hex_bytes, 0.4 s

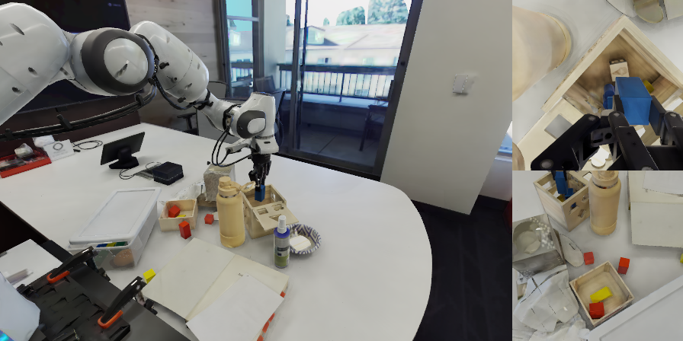R 2 484 823, -5 100 2, 48 1 88, 30. Camera 658, -1 45 89, 100 2 0

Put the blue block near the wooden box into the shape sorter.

7F980C9A27E57FE831FFF
